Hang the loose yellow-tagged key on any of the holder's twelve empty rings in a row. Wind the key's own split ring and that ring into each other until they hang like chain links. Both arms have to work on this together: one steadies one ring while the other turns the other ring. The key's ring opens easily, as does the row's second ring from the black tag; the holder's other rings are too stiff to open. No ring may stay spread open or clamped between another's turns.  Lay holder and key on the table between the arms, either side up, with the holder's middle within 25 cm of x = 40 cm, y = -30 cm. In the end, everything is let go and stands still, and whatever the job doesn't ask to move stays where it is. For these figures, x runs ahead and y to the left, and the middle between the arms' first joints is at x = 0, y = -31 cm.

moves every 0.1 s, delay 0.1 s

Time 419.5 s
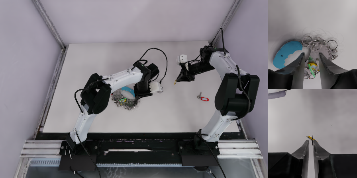C560 R556678367421561507509500600003 L499702352508600497510496401022

L492486498503500496500
L492487498503500496500
L491489497503500496500
L493488499503500496500
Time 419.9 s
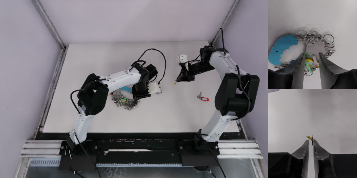C560 R556678367421561507509500600003 L496701350507600496510496401022

L496488501503500496500
L498489504503500496500
L498490504503500496500
L498490503503500496500
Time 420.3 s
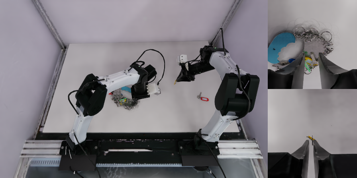C560 R556678367421561507509500600003 L495701349507600496510496401022

L498490503503500496500
L499490503503500496500
L500492503502501497500
L501497502
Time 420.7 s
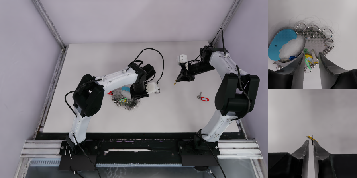C560 R556678367421561507509500600003 L495698350510600499511498401022

L500502500
L500504499
L500504498
L500504498
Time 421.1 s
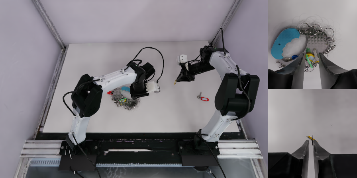C560 R556678367421561507509500600003 L495697350511599500509499400022

L500504498
L500504498
L500503499
L500503499
L500503499
L500503499
L500503499
L500503499
L500503499
L500503499
L500502500
hold
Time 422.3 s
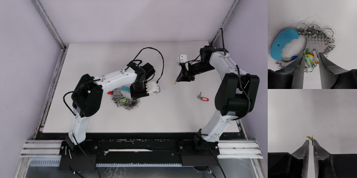C560 R556678367421561507509500600003 L495698350511599499509498400022

hold
hold
hold
L501499500500491500500
L501499501500483500500
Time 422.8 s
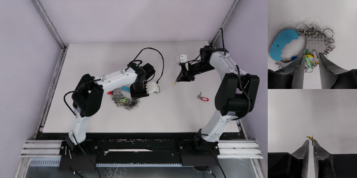C560 R556678367421561507509500600003 L495698350511599499509498400022

L502499501500475500500
L502499502501471500500
L502498504502468500500
L502498506503467500500
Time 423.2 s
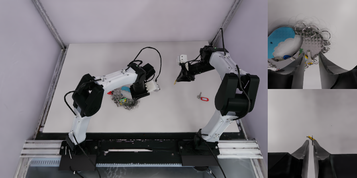C560 R556678367421561507509500600003 L495699348510599499527496404022

L502498508504466501500
L502498509504466501500
L502498509504466501500
L503498510504466501500
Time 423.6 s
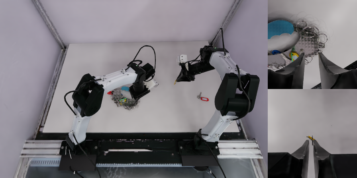C560 R556678367421561507509500600003 L495699347509600501553496415022

L504497511505465501500
L504496512505465501500
L504495512506465501500
L503495512506466501500
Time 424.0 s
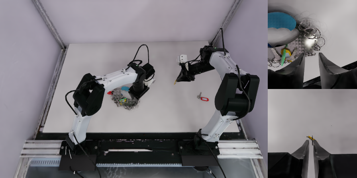C560 R556678367421561507509500600003 L496700346507600503575497434022

L502495511505466501500
L502496511505466501500
L502496511505465501500
L501496511505465502500
